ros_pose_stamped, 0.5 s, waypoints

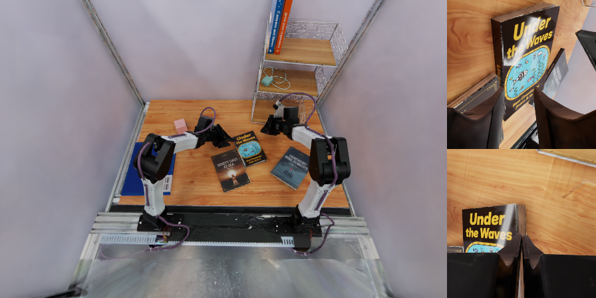R 471 -188 81, 62 51 -60, 26 -85 -46, 0. L 404 -5 70, 41 -69 -60, 22 -56 80, 28. Camera -114 11 864, 51 2 -86, 2 -100 -1
right_pose: {position: {x: 0.4714, y: -0.1883, z: 0.0814}, orientation: {x: -0.893, y: -0.038, z: -0.358, w: 0.271}}
right_gripper: {position: 0.0000}
left_pose: {position: {x: 0.4040, y: -0.0051, z: 0.0699}, orientation: {x: 0.872, y: 0.198, z: 0.141, w: 0.425}}
left_gripper: {position: 0.0283}

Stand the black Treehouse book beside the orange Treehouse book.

right_pose: {position: {x: 0.4629, y: -0.1875, z: 0.0646}, orientation: {x: -0.902, y: -0.049, z: -0.317, w: 0.290}}
left_pose: {position: {x: 0.4086, y: -0.0140, z: 0.0689}, orientation: {x: 0.875, y: 0.191, z: 0.145, w: 0.420}}
left_gripper: {position: 0.0273}
